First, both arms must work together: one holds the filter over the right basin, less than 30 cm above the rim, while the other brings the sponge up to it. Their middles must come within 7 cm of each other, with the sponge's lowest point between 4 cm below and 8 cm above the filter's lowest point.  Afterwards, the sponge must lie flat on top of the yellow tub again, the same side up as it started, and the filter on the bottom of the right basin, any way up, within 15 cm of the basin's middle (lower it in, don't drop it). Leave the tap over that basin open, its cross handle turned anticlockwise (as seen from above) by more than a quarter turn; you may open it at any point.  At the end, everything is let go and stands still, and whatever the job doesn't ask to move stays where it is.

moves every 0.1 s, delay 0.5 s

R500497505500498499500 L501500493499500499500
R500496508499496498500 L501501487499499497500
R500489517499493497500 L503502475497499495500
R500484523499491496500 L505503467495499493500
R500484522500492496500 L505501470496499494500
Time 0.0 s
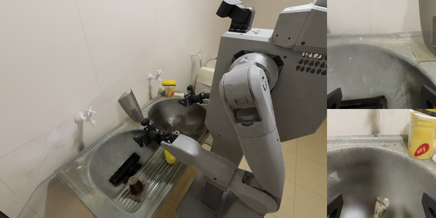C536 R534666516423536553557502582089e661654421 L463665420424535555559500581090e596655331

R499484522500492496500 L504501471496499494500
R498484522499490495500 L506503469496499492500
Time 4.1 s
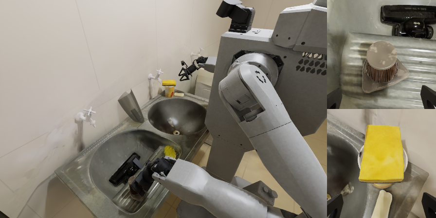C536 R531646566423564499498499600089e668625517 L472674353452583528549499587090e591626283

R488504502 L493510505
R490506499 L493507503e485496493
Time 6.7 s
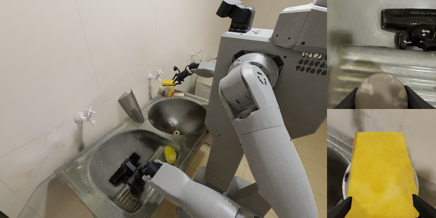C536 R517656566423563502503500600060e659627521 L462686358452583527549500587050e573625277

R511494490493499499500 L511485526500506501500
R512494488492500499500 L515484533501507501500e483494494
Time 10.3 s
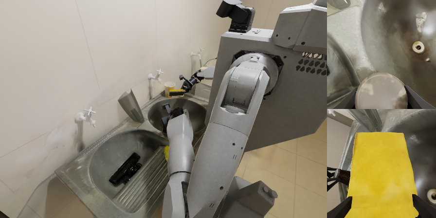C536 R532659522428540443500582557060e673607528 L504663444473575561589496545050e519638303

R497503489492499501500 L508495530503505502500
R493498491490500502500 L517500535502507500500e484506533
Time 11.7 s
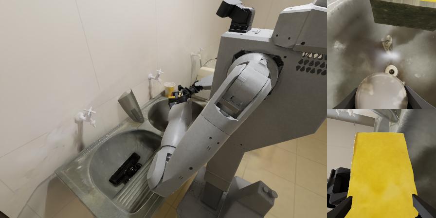C536 R530664506428517433500597524060e668614527 L517662479483570569597500524050e504645338

R499497495e497495505 L499498508500501501500
R499496495499499501500 L504499508e487491510
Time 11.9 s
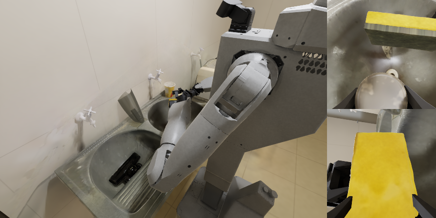C536 R530665503429515431501598521060e668614527 L522663483486570570598499521050e502645342

R496492500 L504498508501502501500e484489510
R497494498498500502500 L499495509
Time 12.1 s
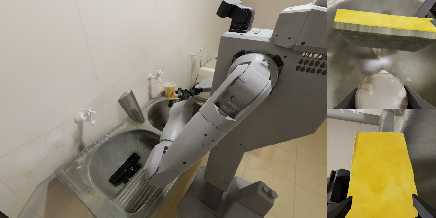C536 R530664503429514431500598520060e668614527 L523662485488569571598498519050e500644344

R498496498 L492494507
R499497499e498496504 L498498503
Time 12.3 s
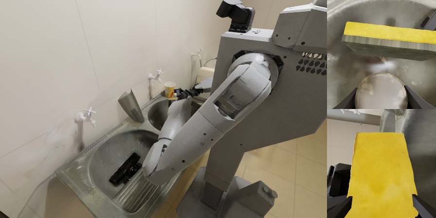C536 R531665500429514431501598518060e667613527 L522662486487569571598499519050e498643346

R499497500e498495504 L500498501e493495502
R498496502 Le493495502
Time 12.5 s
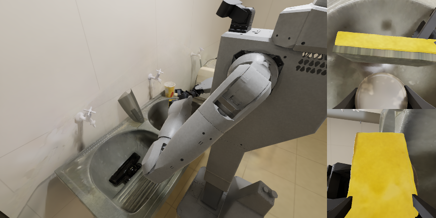C536 R530664500429513431501598518060e667613528 L526663487490570571599498516050e497642347

R496493505 L498498501
R497494503 L496497501
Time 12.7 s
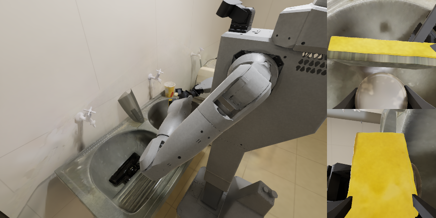C536 R530664500429513431500598518060e667613528 L523662489488569571599500517050e495641349

R499497500
hold
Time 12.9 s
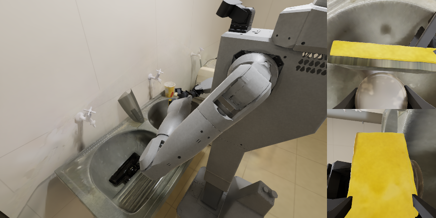C536 R531665498430512430501599516060e667612528 L524662489488569571599500517050e495640349

hold
hold
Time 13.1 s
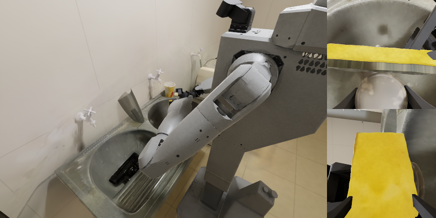C536 R530664499429512430500599517060e667612528 L524662489488569572599500517050e494640350

hold
hold
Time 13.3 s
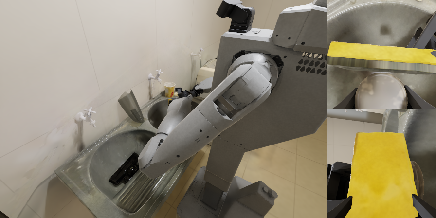C536 R530664499429511431499599517060e667612529 L524661490488568572599500517050e494640350

hold
hold
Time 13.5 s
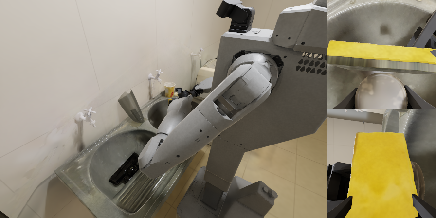C536 R530663499429511431499599517060e667612529 L524662490488569572599500517050e494640350

hold
R499500508502500500500
R499500516505501500500 L500500499
R499498528510501500500 L500501497
R500496537515501500500 L500501495e491492497
R499495531512501500500 L501501496e489490499
R501491528514502500500 L500505498498501500500
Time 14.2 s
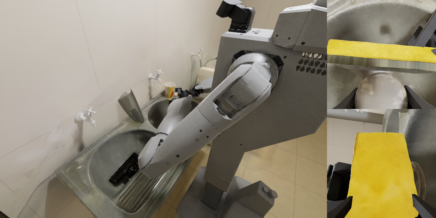C536 R529663499429511431499599517060e666612529 L524662490488569572599500517050e494640350

R503491527518501500500 L498508501498500500500
R506487529521501500500 L502521503496500499500
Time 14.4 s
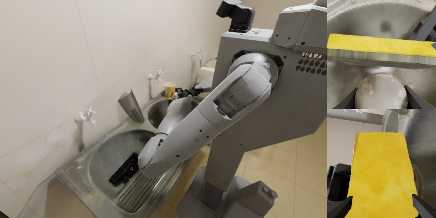C536 R530663503429514431499598522060e666610530 L524662489488569572599500517050e493639349

R505485533522502500500 L504529505494500499500
R505484533522502500500 L508534508493500498500
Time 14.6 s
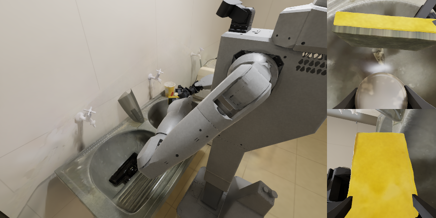C536 R529661511428520434498595531060e667607532 L525663487489570571599499516050e492638349

R505485530521501500500 L510535511493501498500e504505521
R504492518513501499500 L508522508495501499500e499500517
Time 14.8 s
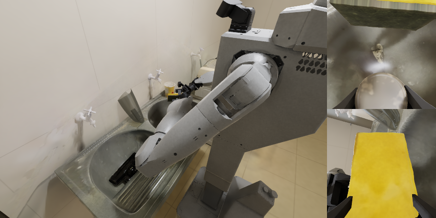C536 R530660515427527437498591541060e668603533 L524664488488570571599500517050e491637349

R503491519513501499500 L505522508495501499500
R504490524517501500500 L500522513495500499500
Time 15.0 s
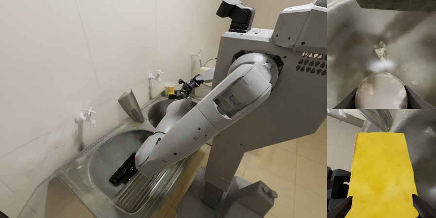C536 R531657521426535443498584554060e670597535 L523669488487573568598501518050e492638350

R503492518513501500500 L501520511496500500500
R503489523514502500500 L507522509496500499500
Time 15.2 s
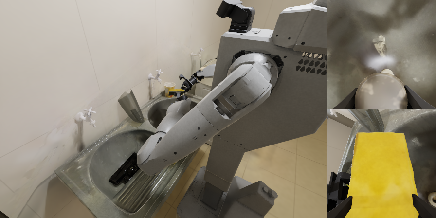C536 R531654527426543449498575566060e671592536 L525677490489576564598500517050e493639353

R503488526517502500500 L509529508496501498500e501501518
R503492517512501500500 L506523507497501499500e497497515
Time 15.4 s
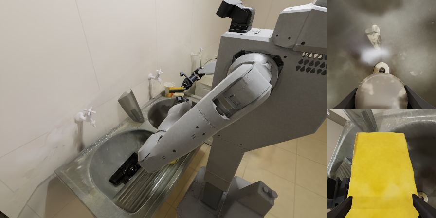C536 R532652530425547453499570571060e673588537 L527681490490579561599499516050e493640356

R499492523514501500500 L504522507497501499500
R495495528518502500500 L498523512
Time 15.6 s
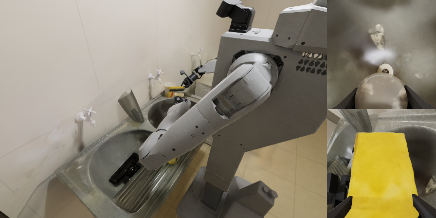C536 R533650534425551458499562578060e673585538 L525687492489581558598501518050e494640359

R495496520512501500500 L500519509
R488498521512501501500 L504523504
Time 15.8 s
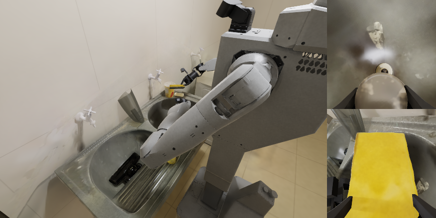C536 R533649538425555464499554584060e674581538 L526692494490582556598500518050e494640361

R482504528516501500500 L505527505
R484504522512502501500 L502523506
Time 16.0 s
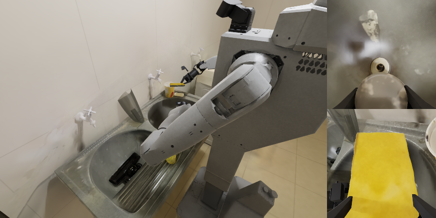C536 R533647542424558469500546589060e675579538 L528697493491584553599500516050e494640364

R481503519511502501500 L505524504
R481504524514501501500 L506526505e506503510
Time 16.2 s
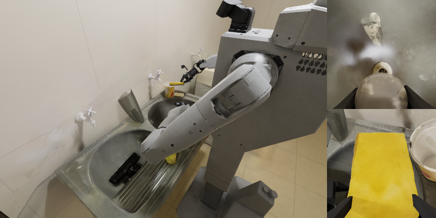C536 R532646547424560476500537593060e675579539 L526701496490584553598501517050e495641366

R482503524513502501500 L504523506e505503510
R484506515508501501500 L504518504
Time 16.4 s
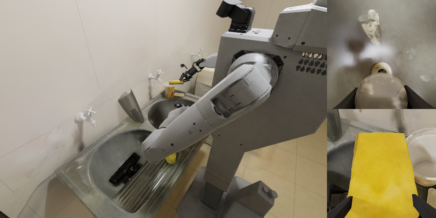C536 R530646552424563483500526597060e673581539 L526706497490584554599500517050e495641367

R488512510506501500500 L502511505
R489514509505501500500 L502509505
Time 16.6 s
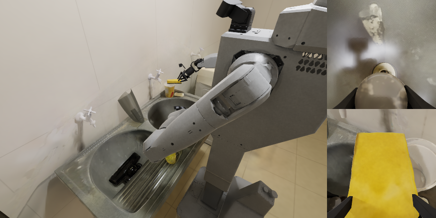C536 R527647555424563488501520598060e671585539 L526710497491584554599500517050e496642368

R491512507504501500500 L504509503
R493508506504501501500 L504508502
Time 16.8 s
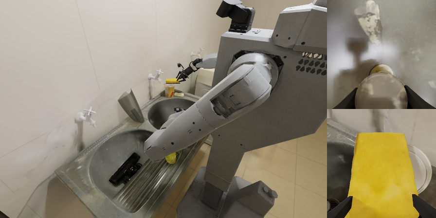C536 R523647561423564495502510600060e669588539 L527717497491585553599500517050e497643369

R494506505 L504505502
R496507503 L504503503
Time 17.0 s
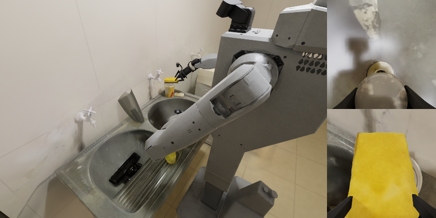C536 R521649564423564498502505600060e667591539 L527719498491584553599500517050e498643370

R497509502 L504503503e507505501
R497509501 L504504502e508505501
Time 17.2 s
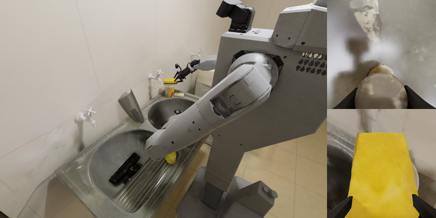C536 R520652564423564500502503600060e665594539 L526720499490584553598500517050e499643371

R496509502 L506505500
R497506501 L506504500
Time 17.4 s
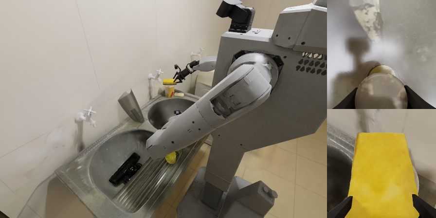C536 R519652565422563501502501600060e664595539 L526721499490584553598500517050e499643371

R498503500 L505503500
R499502501 L505503500
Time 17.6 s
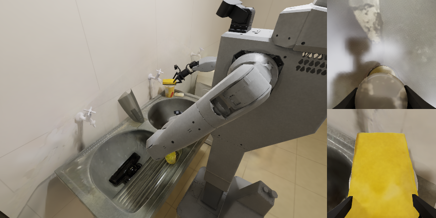C536 R518654565422563501502501600060e664596539 L526721499490584554599501517050e499644371

R499501501 L505503500
L505503500
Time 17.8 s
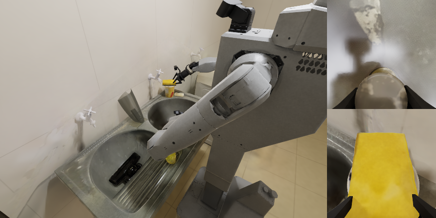C536 R518655566423563502502500600060e663597538 L526722500490584554598501517050e500644371

L505503500
L505503500
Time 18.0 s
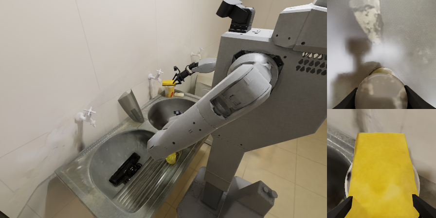C536 R518655566422563502502501600060e663598538 L526722500490584554598501517050e500644371

L505503500
L505503499
L505503499
L505503499
L505503499
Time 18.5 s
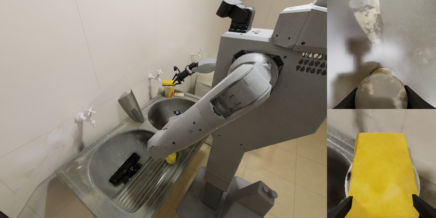C536 R517656565422563502503500600060e663598538 L526722500490584554598501517050e500644371

L504503499
L504503499
R500500501500500500530 L504503499499500499540
R500500500500500500530 L505502499499500499540
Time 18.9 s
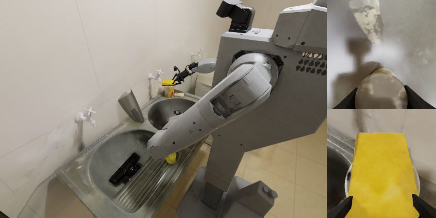C536 R517656566422563502503500600060e663598538 L526722500490584554599501517050e500644371

R500499500500500500520 L504501499499500499529
L500498500500500500508
R506494500 L498493500
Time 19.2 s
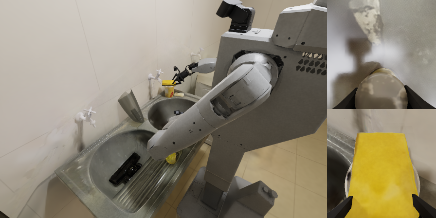C536 R517656566422563502503500600060e663598538 L526722500490584554599501517050e500644372

R512489500 L499489499
R518476495502500500500 L500476497
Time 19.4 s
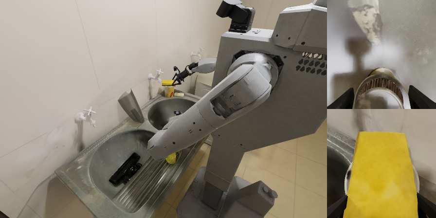C536 R517656566422563502503500600086e663598538 L527723500491584554599500517082e501645372

R521466493504501500500 L497465495
R507459479506501501500 L496457490501500501500
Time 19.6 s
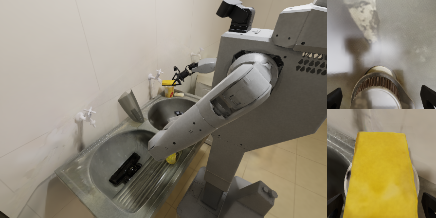C536 R517656566422563502503500600089e663598538 L528723499491584553599500517089e501645372

R492458471509502501500 L495454488503500501500
R480460460508501502500 L495454482505500501500
